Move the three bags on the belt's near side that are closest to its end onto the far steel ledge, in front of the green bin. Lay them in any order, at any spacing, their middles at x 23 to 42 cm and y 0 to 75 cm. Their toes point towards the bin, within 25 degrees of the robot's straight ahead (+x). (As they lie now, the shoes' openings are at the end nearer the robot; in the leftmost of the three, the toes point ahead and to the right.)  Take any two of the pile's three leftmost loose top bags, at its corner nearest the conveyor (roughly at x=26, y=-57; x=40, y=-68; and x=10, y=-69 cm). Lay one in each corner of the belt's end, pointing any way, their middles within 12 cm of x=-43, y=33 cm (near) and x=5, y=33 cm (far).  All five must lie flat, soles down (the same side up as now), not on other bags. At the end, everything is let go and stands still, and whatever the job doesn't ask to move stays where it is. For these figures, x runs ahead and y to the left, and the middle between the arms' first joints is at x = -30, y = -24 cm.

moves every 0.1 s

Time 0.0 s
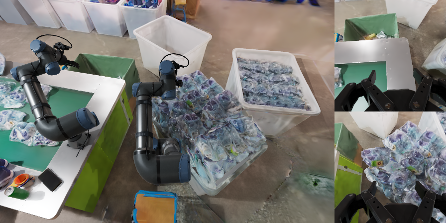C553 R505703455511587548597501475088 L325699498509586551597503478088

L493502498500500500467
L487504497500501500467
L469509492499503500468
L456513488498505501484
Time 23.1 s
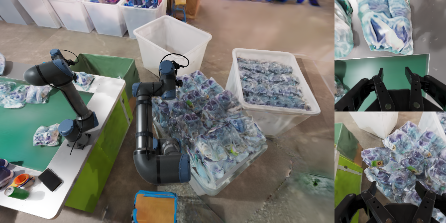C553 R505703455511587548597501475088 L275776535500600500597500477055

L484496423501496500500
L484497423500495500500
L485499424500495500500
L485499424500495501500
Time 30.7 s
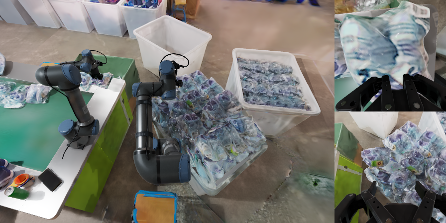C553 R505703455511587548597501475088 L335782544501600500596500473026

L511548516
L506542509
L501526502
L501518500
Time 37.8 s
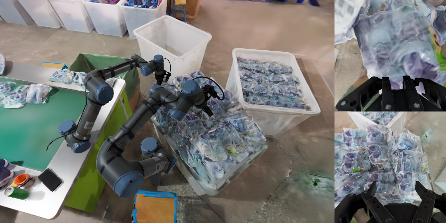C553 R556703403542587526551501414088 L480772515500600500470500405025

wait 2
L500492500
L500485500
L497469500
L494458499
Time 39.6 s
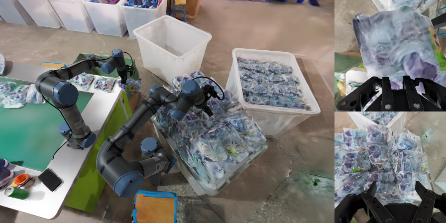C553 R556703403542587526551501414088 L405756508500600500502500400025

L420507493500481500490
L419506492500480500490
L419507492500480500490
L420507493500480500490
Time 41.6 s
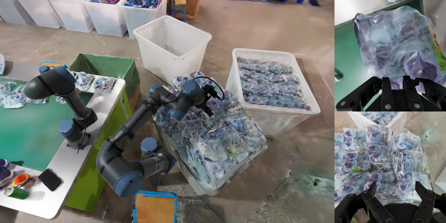C553 R556703403542587526551501414088 L268784495500600500589500455025

L487552498
L494544499
L500528500
L501520499
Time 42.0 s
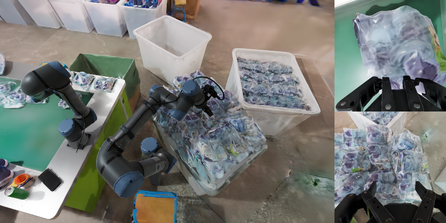C553 R556703403542587526551501414088 L265798495500600500590500456025

L501510499500500500530
L501507499500500500530
L501503499500500500530
L501502499500500499522
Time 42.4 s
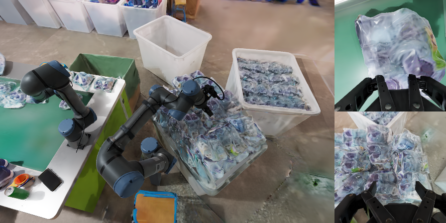C553 R556703403542587526551501414088 L265800495500600500590500456050

L501502499500500499510
L501502499
hold
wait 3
L501494500
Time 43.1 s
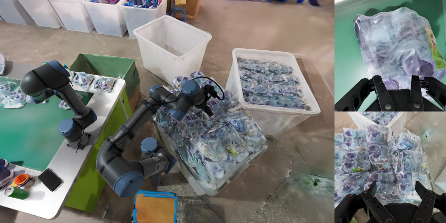C553 R556703403542587526551501414088 L265800494500600500590500456055

L500487500
L501467500
L501453501
L513438499500504501500
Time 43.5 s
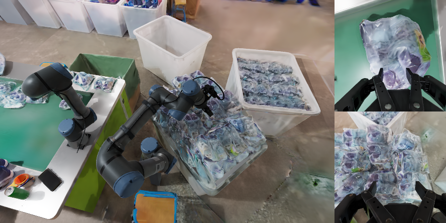C553 R556703403542587526551501414088 L266789494501600500590499456055

L525434498500508501500
L544438495500512501500
L553446494501513500500
L565459492501515500500
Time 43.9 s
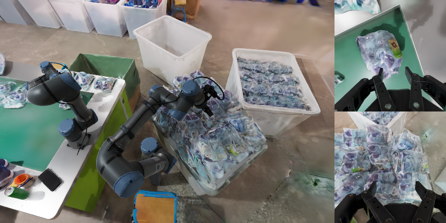C553 R556703403542587526551501414088 L282768492500600500582500443055

L568465491501517500500
L573475491500519500500
L575480489500520500500
L577486490500522500500
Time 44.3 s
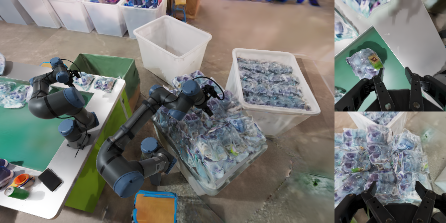C553 R556703403542587526551501414088 L308759489500600500567500426055

L577489489500522500500
L577493489500524500500
L577494489500524500500
L577494489500526500500
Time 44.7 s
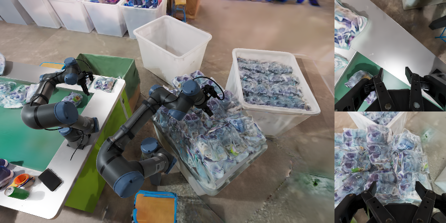C553 R556703403542587526551501414088 L335756485500600500542500409055

L577494490500526500500
L577494490500527500500
L578494490501527500500
L577494490501528500500
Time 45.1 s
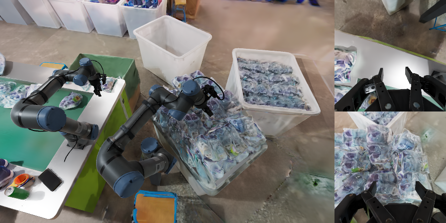C553 R556703403542587526551501414088 L363755481500600500509500400055

L578494490501528500500
L577494490500528501500
L578494490500528501500
L577495490500529500500
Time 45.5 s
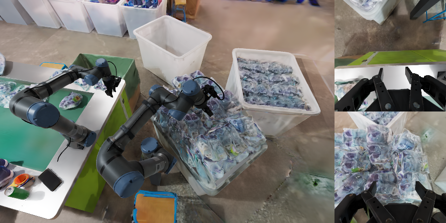C553 R556703403542587526551501414088 L391753478500600500474500403055

L578495490500529500500
L578495490500528500500
L578494489500528500500
L577495489500528500500
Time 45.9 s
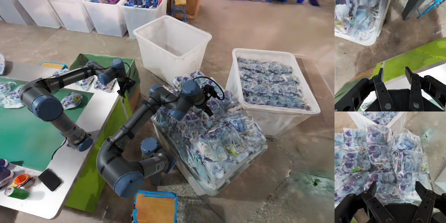C553 R556703403542587526551501414088 L419751474500600500442500418055

L577494489500528500500
L577495489500526500500
L577495489500525500500
L577495489500524500500
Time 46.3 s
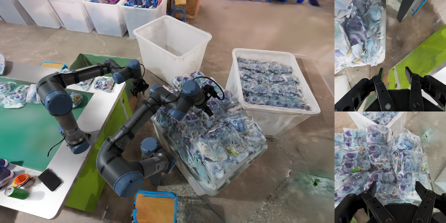C553 R556703403542587526551501414088 L447749471500600500419500442055

L578495489500524500500
L577495489500523500500
L577495489500522500500
L577496489500521500500
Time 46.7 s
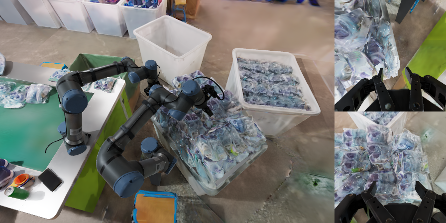C553 R556703403542587526551501414088 L475748467500600500406500467055

L578496489500519500500
L578500489500517500500
L577503488500516500500
L570513489500514500500
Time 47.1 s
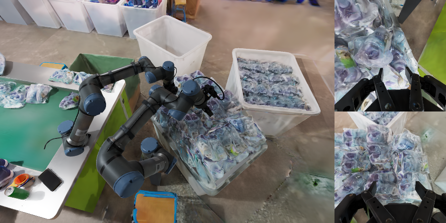C553 R556703403542587526551501414088 L502748464500600500401500488055

L564519490500512500500
L545527493500508501500
L531529495500505500500
L513525497
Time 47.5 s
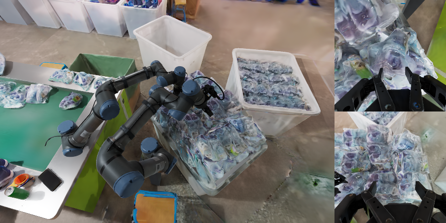C553 R556703403542587526551501414088 L518757462500600500400500497055

L507517499
L501508499
L501504499
hold
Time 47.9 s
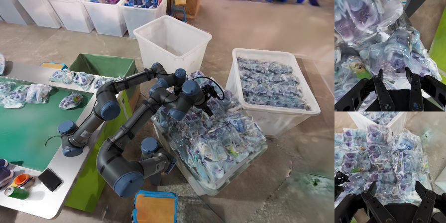C553 R556703403542587526551501414088 L519760462500600500400500498055

hold
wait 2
L499503502
L497506504500498500500
L496509507
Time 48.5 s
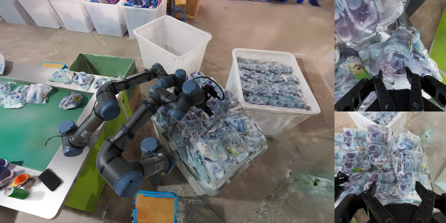C553 R556703403542587526551501414088 L519762462500600500400500497055

L496507508500497500500
L497504507
L498505504
L499507502
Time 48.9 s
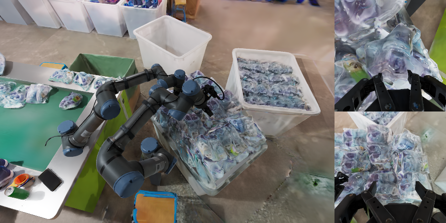C553 R556703403542587526551501414088 L518765464500600500400500495055

L500509501
L500509501
L500509501
L499510501
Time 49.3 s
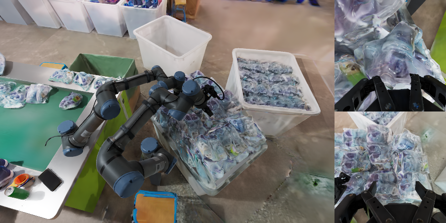C553 R556703403542587526551501414088 L518768464500600500400500495055

L500510501
L499510501
L500506501
L499505501500499500460
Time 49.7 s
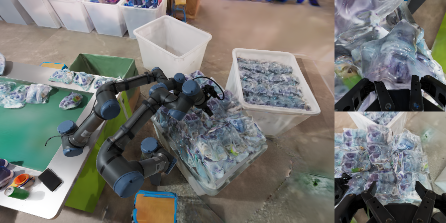C553 R556703403542587526551501414088 L518772464500600500400500495055

L500501501500499500460
L500501501500499500460
L500501501500500500461
L500501501500500500476
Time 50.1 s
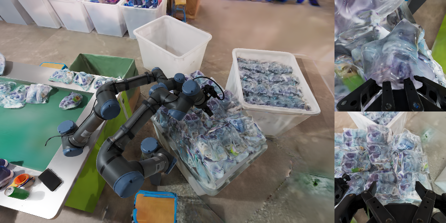C553 R556703403542587526551501414088 L518772464500600500400500495023

L500501501500500500477
L499501501500500500477
L499493501
L499486500
L496469500
L495457501
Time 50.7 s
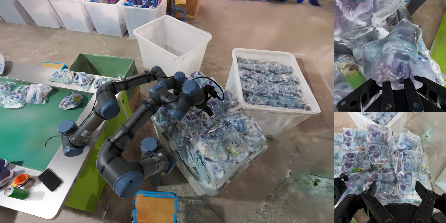C553 R556703403542587526551501414088 L517766464499600500400499495023

L474453503
L455459505
L432472505501498500490
L427480507501497499490
